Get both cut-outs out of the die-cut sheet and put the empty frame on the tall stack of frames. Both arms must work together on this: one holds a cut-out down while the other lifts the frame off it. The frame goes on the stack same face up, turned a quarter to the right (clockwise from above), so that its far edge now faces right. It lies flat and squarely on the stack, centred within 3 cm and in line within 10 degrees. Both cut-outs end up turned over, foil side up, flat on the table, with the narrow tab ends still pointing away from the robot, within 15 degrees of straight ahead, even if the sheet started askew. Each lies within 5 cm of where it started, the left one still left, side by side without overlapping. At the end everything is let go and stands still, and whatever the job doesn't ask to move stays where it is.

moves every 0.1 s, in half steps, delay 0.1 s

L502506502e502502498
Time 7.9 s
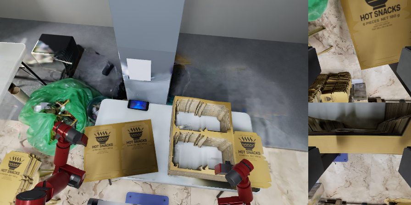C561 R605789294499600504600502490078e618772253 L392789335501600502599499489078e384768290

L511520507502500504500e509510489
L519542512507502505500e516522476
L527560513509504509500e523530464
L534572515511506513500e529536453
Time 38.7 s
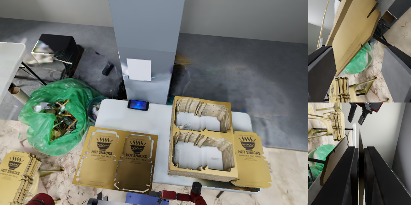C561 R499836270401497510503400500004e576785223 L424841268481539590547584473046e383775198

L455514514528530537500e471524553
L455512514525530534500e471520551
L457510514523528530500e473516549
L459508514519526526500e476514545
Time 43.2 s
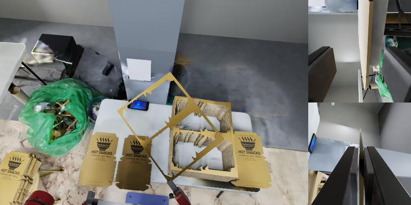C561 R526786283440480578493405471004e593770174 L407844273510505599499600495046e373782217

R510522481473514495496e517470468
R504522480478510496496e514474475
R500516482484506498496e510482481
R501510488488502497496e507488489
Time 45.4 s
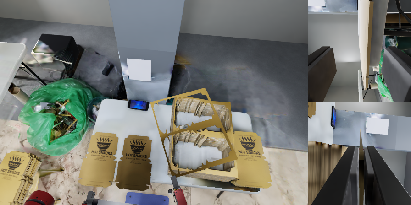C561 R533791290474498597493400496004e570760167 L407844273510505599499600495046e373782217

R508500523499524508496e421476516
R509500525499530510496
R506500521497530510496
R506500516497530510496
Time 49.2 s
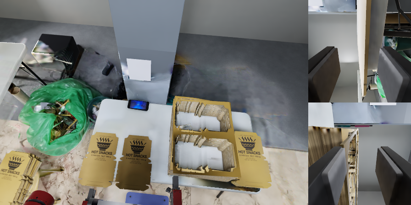C561 R536791289503501600500400501030e548748169 L407846277510506599499600494038e373783219

L503506526502500498491
L502506524502500498491
L502506522
L502506520
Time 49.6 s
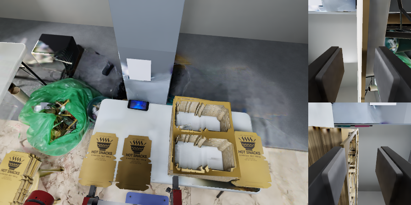C561 R536791289503501600500400501030e548748169 L408847282510505599500600495030e374784222

L501504514
L501502512500500500490
L501504514500500500490
L499502510
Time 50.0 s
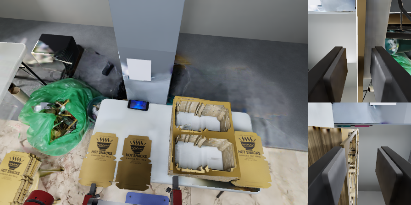C561 R536791289503501600500400501030e548748169 L408848285510505599500600495022e375785224

L500500504500500500479
L500500500500500500479
L500500500500500500495
L500500500500500500495
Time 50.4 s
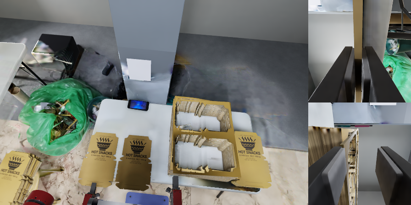C561 R536791289503501600500400501030e548748169 L408848286510505599499600495005e375785225

L500500500500500500495
L500498500502500500495
L500494500506500499495
L500484500508500499495
L500478502508500499496
L500474500508500499496
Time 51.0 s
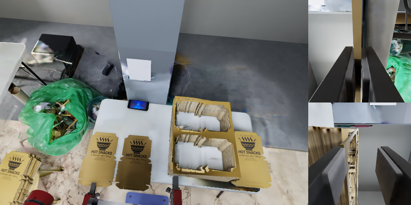C561 R536791289503501600500400501030e548748169 L408846286510501600500600499005e376785226

L500470498508500499496
L500478498
L500492498
hold
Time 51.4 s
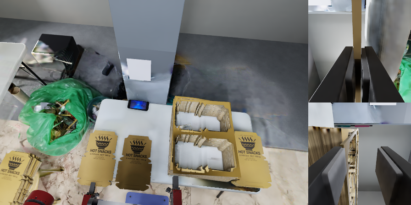C561 R536791289503501600500400501030e548748169 L408842286510497599501600503005e373784224

hold
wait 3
L500488500501500514496
L498476500503500526496
L496478498502500522496
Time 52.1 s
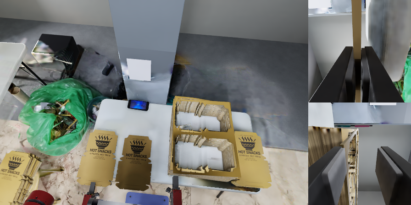C561 R536791289503501600500400501030e548748169 L408840287510497599495600504005e372784223

L498478498500500522496
L500474500501500528496
L498480498502500522496
L498480500502500522496
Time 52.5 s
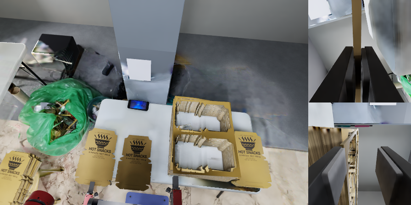C561 R536791289503501600500400501030e548748169 L408834287510497599474596505005e365781220

L498476502503498530496
L498480500502498522496
L498480500500500522496
L498476500501500530496
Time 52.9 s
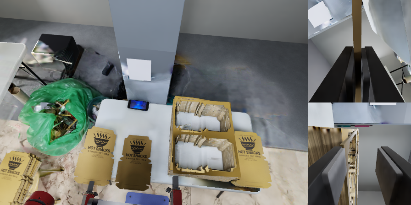C561 R536791289503501600500400501030e548748169 L408831287510497600459591506005e362779218

L498482500502500520496
L498482502502500522496
L498476504503500532496
L496486500502500518496
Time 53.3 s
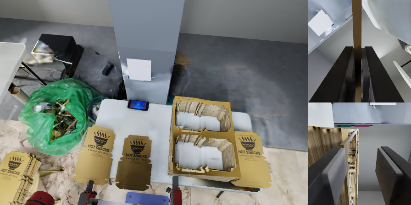C561 R536791289503501600500400501030e548748169 L408826287510498599441581507005e358777216

L496486500500500520496
L498478504501500534496
L496476504504500536496
L496480504504500536496
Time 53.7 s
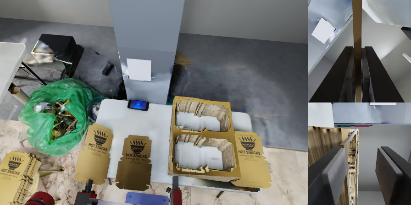C561 R536791289503501600500400501030e548748169 L407821288510499599423564509005e354774214

L497482506504500536496
L497482506504500536496
L497486506504500536496
L497488506504500536496
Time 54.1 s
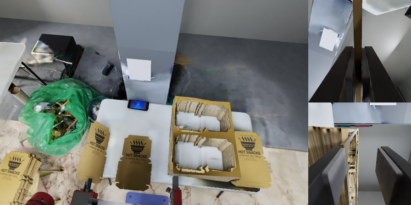C561 R536791289503501600500400501030e548748169 L407818290511499599409539510005e352772213

L497490506504500536496
L497492506504500536496
L497494506504500536496
L497496506504500536496
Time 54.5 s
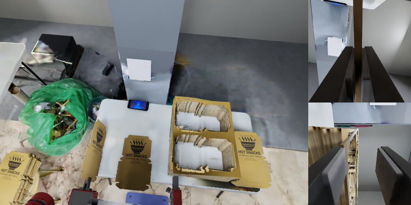C561 R536791289503501600500400501030e548748169 L406816291511500599402515511005e351771211

L495500507506502536496
L495502507506502536496
L497504508504500536496
L497506508504500536496
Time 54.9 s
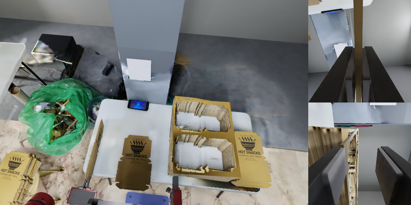C561 R536791289503501600500400501030e548748169 L406816293512500599402483512005e350771211

L497510506506500536496
L497512506506500536496
L497514508506500536496
L497514508506500536496
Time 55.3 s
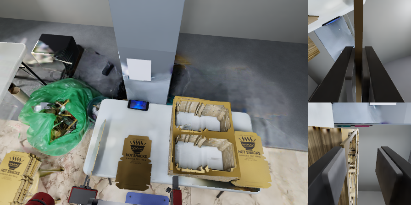C561 R536791289503501600500400501030e548748169 L405818294513500599409460511005e351771210

L499516508506498536496
L499520506506498536496
L499522506506500536496
L497524508506500536496
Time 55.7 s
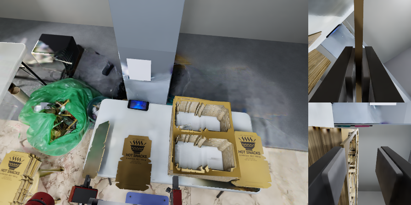C561 R536791289503501600500400501030e548748169 L405822295513499599426433509005e355773210

L497524508506500536496
L499526506506500536496
L498514504504498518496
L498514504504498518496
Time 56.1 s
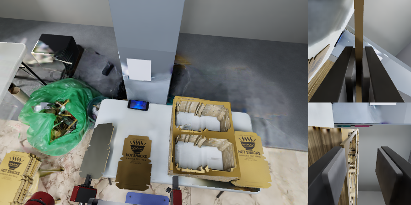C561 R536791289503501600500400501030e548748169 L404827296513499599446416506005e358775212

L500524504505500530496
L500518504504500520496
L498518504504500520496
L498524502505498528496e511514525
